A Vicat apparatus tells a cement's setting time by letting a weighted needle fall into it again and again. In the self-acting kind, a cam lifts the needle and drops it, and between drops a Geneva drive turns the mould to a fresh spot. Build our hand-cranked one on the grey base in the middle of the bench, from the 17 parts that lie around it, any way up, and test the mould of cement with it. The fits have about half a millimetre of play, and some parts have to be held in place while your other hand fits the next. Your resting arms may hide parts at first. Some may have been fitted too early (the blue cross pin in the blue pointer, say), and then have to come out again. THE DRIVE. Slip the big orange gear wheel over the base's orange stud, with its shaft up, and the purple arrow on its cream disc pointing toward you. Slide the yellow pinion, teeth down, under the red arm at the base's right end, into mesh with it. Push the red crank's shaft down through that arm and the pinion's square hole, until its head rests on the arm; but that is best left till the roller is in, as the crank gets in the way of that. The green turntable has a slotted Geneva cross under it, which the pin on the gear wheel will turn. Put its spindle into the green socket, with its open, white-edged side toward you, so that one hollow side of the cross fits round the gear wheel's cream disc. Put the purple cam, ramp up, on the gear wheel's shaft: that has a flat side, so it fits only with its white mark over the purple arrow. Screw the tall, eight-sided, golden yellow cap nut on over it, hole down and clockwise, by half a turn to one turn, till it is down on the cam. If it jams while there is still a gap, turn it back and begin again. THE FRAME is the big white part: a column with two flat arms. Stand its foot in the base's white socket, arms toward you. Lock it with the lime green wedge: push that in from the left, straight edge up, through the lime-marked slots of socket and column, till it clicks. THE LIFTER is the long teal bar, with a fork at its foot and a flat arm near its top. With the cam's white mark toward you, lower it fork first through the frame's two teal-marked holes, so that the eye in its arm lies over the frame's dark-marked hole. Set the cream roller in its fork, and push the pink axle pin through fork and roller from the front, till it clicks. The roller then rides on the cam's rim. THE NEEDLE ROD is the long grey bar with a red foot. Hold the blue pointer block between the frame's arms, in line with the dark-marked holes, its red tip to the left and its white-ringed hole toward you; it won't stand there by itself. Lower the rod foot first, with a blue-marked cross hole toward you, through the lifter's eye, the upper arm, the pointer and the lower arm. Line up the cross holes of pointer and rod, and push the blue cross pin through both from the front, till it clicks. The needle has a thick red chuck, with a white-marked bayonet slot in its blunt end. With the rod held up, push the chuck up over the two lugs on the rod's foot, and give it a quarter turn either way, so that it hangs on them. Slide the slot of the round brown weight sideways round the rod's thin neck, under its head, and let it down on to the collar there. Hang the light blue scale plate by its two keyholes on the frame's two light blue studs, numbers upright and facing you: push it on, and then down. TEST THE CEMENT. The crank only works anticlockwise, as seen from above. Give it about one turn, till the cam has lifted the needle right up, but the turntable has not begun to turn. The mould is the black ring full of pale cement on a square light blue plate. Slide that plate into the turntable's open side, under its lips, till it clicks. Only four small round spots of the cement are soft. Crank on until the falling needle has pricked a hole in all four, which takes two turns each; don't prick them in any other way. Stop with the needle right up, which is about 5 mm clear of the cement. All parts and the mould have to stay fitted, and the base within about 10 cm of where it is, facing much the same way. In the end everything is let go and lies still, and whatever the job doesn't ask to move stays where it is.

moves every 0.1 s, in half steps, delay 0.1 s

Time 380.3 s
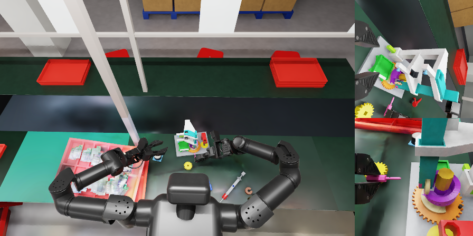C558 R521813359434575497574566512013e616717315 L471789375567553553562500421046e369723287

R503504516
R501502514498502504490
R501502514498502506490
R503504516498502504490
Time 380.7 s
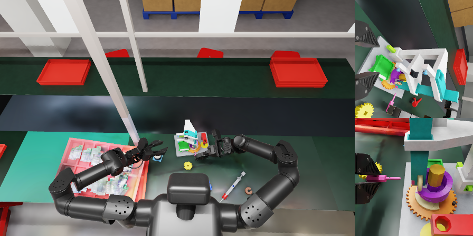C558 R521813362431573498572568510013e615718316 L471789375567553553562500421046e369723287

R501504512498502504490
R498502506
hold
hold
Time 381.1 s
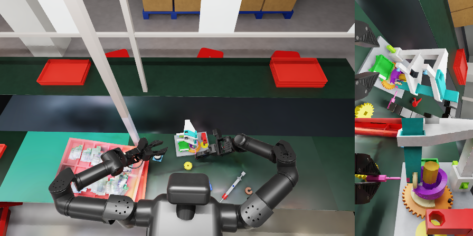C558 R522814364430571498571570508013e614719317 L471789375567553553562500421046e369723287

hold
R500500502494496498490
R500498504490494497490
R499498514494496498490
R501500514
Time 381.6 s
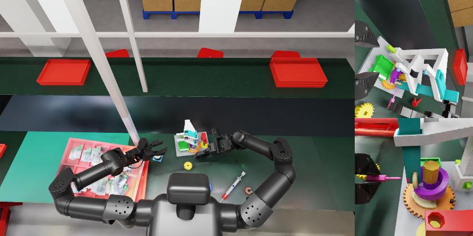C558 R521814364431572493571570507013e611718319 L471789375567553553562500421046e369723287

R501502512
R501502512
R499500512
R499500512
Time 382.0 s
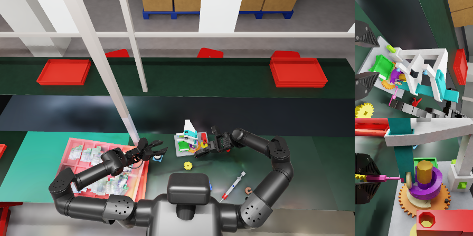C558 R521814367431572493571570507013e609718321 L471789376567553553562500421046e369723287

R498500508
hold
hold
hold
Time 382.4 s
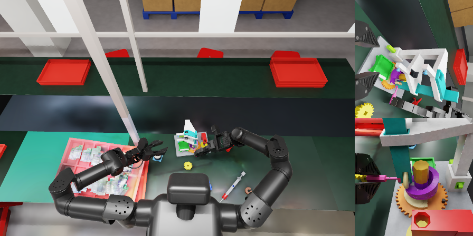C558 R521814368431572492571570507013e608718322 L471789376567553553562500421046e369723287

R500500502502500500490
R500502504504498500490
R498502506
R499500512
R499500514
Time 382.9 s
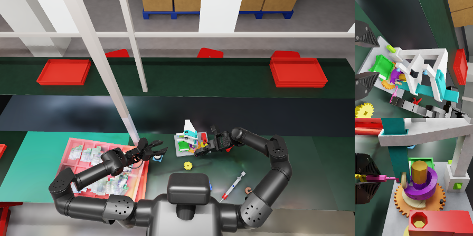C558 R521814369431572493571570509013e608718322 L471789376567553553562500421046e369723287

R499500516
R497500514
R497500514
R499500516
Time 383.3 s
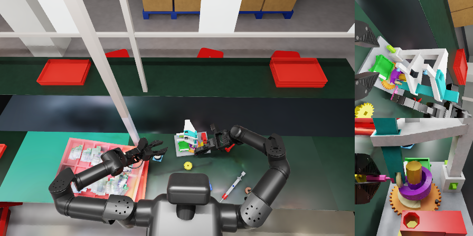C558 R521814371431572493571570509013e606718324 L471789376567553553562500421046e369723287

R499500516
R499500510
R498500504
hold
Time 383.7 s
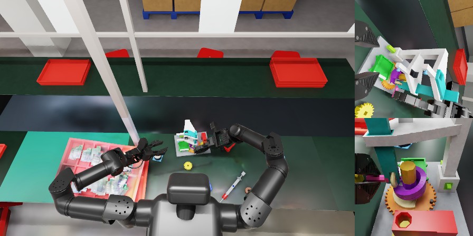C558 R521814374431572493571570509013e604719325 L471789376567553553562500421046e369723287

hold
R500500502500500500514
R500500502500500500510
R500500500500500500508
hold
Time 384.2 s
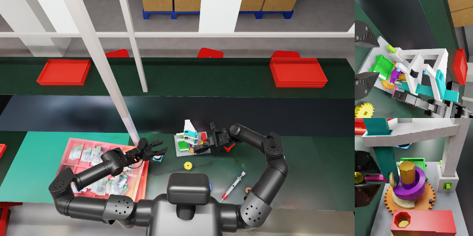C558 R521814374431572493571570509020e604719326 L471789376567553553562500421046e369723287

hold
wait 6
R508494502 L508508492500500500508
R514486501 L517516483500502500508
R524474507 L534532466498506500513
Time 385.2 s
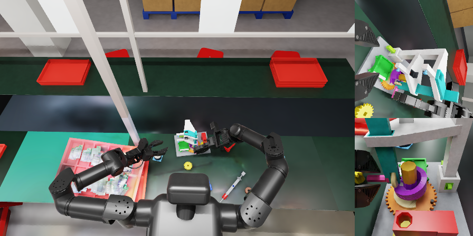C558 R521813374431572492571570509021e605718325 L472789375567552553562501421049e369724288

R532466506 L542540459500508498509
R530468506 L540540460500508498506
R532472506510498499500 L538544458498508500509
R534472504516496497500 L540544458498508500508
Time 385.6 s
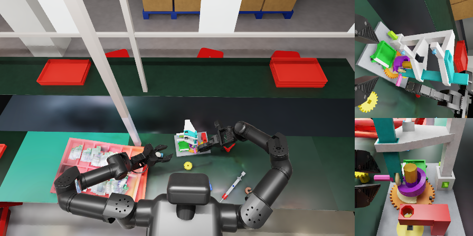C558 R527808374431572493571569510021e608715323 L480796368570552550557501418060e371726291

R534468504518498497500 L543546455498508498506
R530474502522496497500 L541546455498508498509
R530480500524496499500 L541548455498508500508
R528482498524496499500 L541546455500508500506
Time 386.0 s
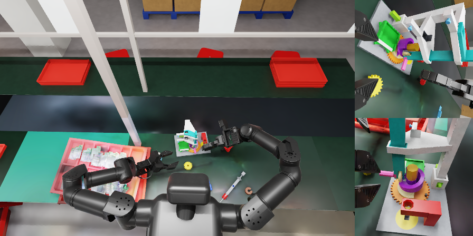C558 R534803374433574501573565521021e616713315 L489804360573551545552501415069e373731297

R528482498524496497500 L543546453500508498500
R524480497524494497500 L541548453498508500500
R526480498524494497500 L541548455498508500500e521542515
R514486499514498499500 L525528475e512530503
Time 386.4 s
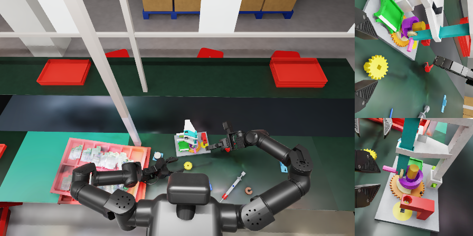C558 R540801374435575512574558535021e623712305 L498813351576550541547501412073e377736303

R520484499520496499500 L506512492
R534480500532492496500
R544476497536494496500
R542476496536494496500
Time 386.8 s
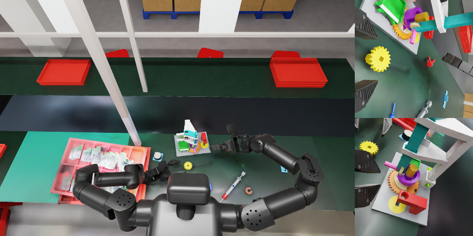C558 R546798374436574523573548548021e628713295 L500815348577550540546500411073e379740303

R540476494534492496500
R540476494534492496500
R542478494536494496500
R542480494534494496500
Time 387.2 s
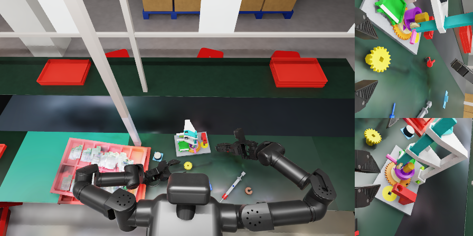C558 R555793374437568538571530563021e633715279 L500815349577550540546500411073e379740303

R537484490530494496500
R532486492526496496500
R526490492520496497500
R514496495510498499500
